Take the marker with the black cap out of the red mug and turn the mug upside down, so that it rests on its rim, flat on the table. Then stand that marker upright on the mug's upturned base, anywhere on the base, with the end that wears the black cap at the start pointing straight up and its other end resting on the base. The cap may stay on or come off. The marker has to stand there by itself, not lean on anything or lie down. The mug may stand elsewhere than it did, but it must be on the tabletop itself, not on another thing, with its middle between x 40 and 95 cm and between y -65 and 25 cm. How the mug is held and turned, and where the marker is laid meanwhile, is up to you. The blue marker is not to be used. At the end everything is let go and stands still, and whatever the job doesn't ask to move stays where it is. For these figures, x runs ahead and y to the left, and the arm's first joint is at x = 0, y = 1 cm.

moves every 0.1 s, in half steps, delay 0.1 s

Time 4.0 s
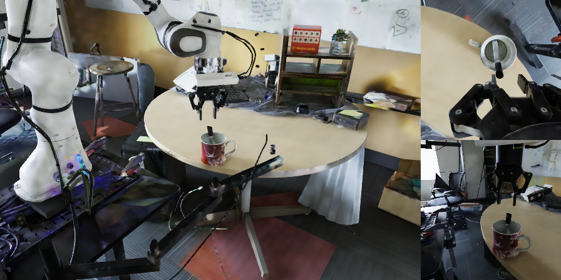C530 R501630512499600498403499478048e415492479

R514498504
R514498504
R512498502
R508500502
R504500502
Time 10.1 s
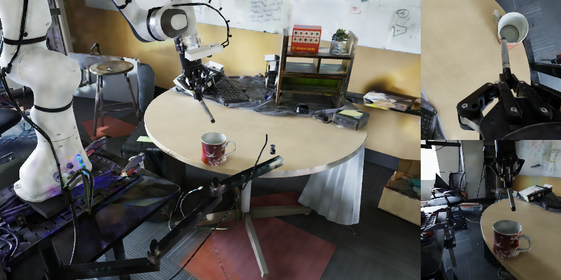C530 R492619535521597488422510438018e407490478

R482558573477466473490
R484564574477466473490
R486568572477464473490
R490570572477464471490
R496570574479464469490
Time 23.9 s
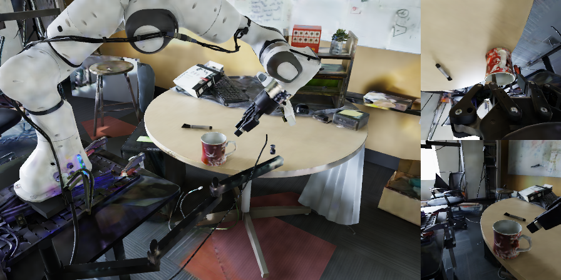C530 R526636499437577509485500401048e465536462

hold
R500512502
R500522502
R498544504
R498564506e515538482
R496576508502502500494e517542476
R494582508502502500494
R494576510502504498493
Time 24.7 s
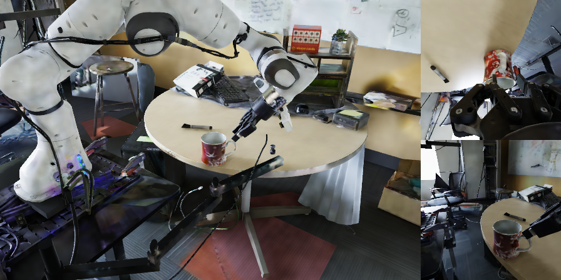C530 R523644498435576509486500401042e465537461

R494566512
R498550512
R500538510e507526466
R506526510498504496461e507524468
R510518510500504496461
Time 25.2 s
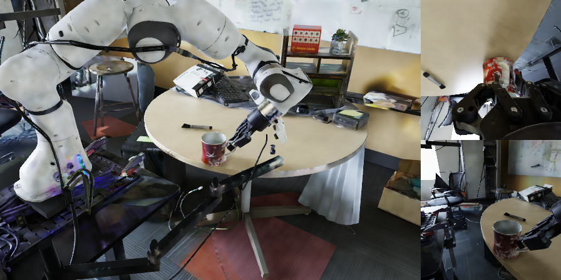C530 R520651499435575509486500401035e466540459

R514516508500506496465
R516514508500506496474
R514514508498504496483
R514516508498504496486
R514516506500504496486
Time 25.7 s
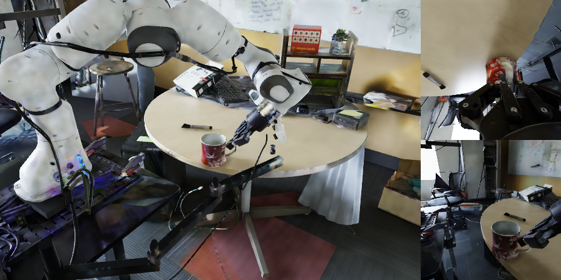C530 R520651499435576509486500401014e466541456

R512516506500504496486
R512516504
R510516504
R510516504
R510516504
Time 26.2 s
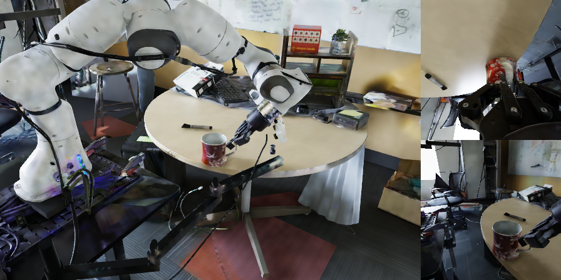C530 R520651499436576510484500401014e466541454

R510516504
R510516504
R510516504
R510516504
R506508504500500492490e497498480
R502500506498500486490e487478470
R492484506497500472490
R476468503495500462490
R458454499491498454490
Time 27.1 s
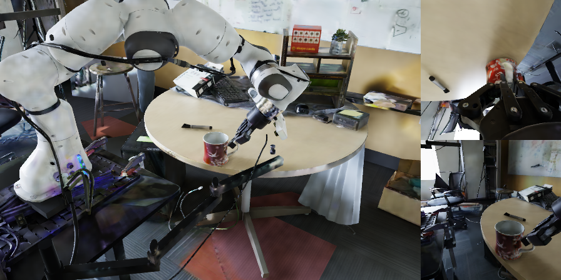C530 R523651502445582511483502402015e463536451

R440440490487498450490
R425430482483496449490
R415426473481498449490
R407422467479498449490
R407420461477500449490
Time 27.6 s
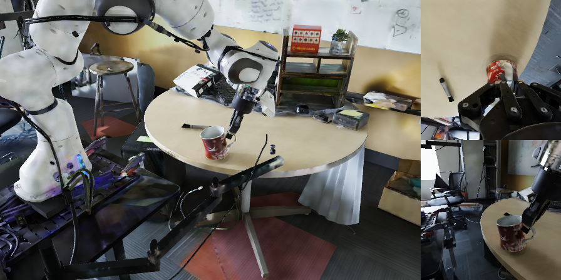C530 R518643507475596511483507402014e449515449

R411420457475500449490
R417422456476502447490
R435428458474506447490
R453434461474512445490
R481444467474518447490
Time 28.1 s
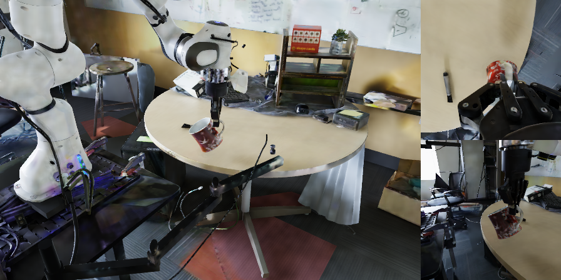C530 R507633509509600504484505402014e427496458

R505450476476520445490
R530458491478524447490
R548464501481526449490
R566470512481528449490
R579472520481530449490
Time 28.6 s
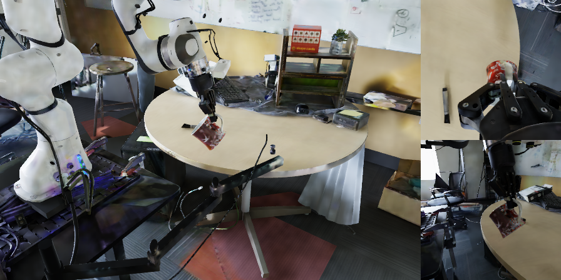C530 R509630512538592490473501404014e422493465

R589478523479532449490
R595482527479532449490
R591490527478530447490
R585496527478528447490
R571506518479522455490
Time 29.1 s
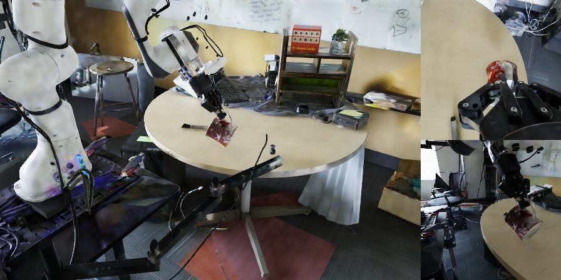C530 R518632519557578476460500408014e430498469

R560510508483516465490
R552508496487514474490
R550502487487512478490
R547488483489510480490
R543482481488508484490
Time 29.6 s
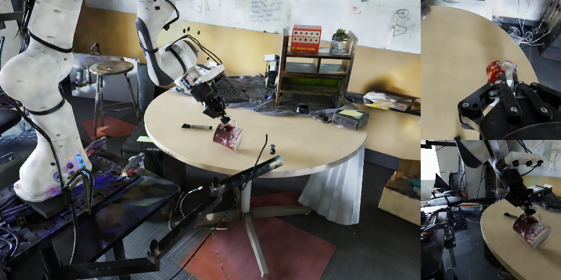C530 R522639523565570469456501410014e441505473

R535486479490508486490
R533492477490508488490
R531496477490508490490
R529500477490508492490
R527498475492508492490
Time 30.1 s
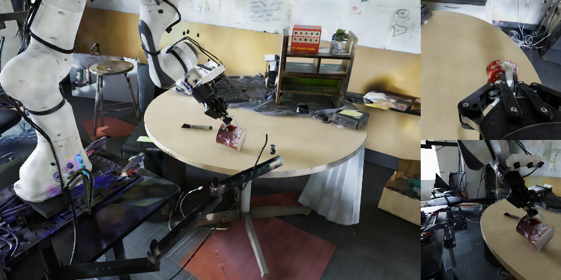C530 R523639524566568468455502410014e442507474

R525498475492508492490
R525496473492506494490
R523496473492506494490
R523494473492506494490
R523494473492508494490
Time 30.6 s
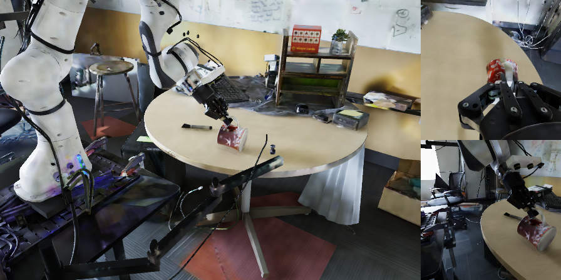C530 R524640523567567467455501411014e443507475

R521492477492506494490
R514488486494504494490
R508486496
R504484502
R502484504
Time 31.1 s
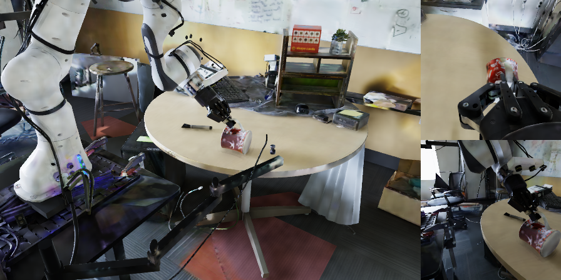C530 R526641520567565464453500412014e444508476

R502484502
R502486500
R500488498
R500490498
R498490498
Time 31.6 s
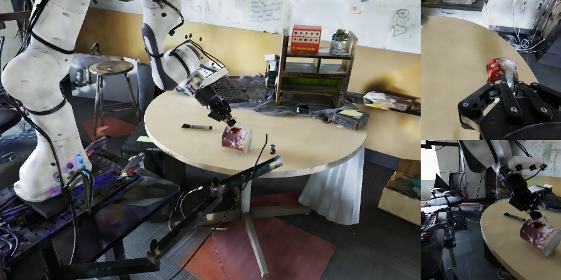C530 R526640520567564464453500412014e444508476

R498492498
R496496498
R494498498
R494500498
R494502498
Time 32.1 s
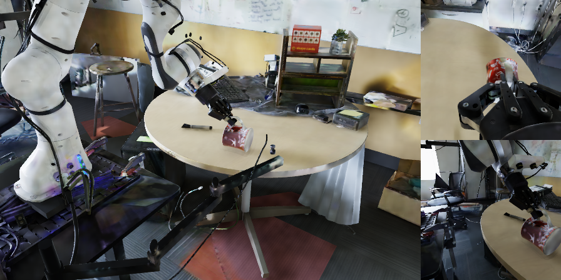C530 R527639520568564464453500412014e443508476

R494502498
R496500500
hold
hold
hold
